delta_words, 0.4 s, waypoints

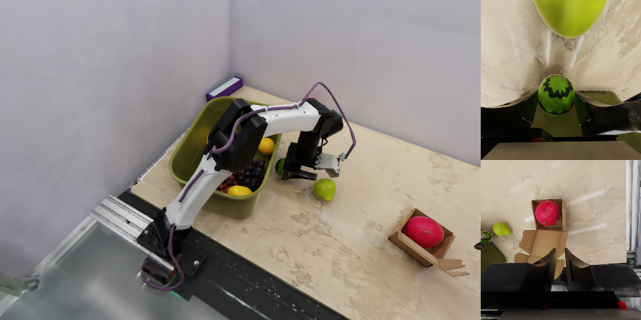R 531 548 200, 16 88 44, 65 24 -72, 21. L 161 683 512, 0 100 0, -31 0 -95, 69. Camera 741, 1 78 63, 100 -1 0

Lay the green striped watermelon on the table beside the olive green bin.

R tipaway 0 close 1 L right 1 down 18 tipnear 1 open 17
